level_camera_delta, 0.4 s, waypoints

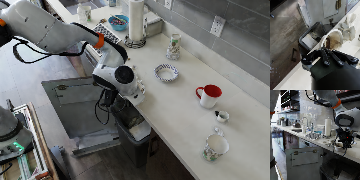R -22 775 642, 4 91 42, 9 -42 90, 4. Camera 832, 0 74 67, 100 -1 0

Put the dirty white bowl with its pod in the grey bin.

R505481484500498500496
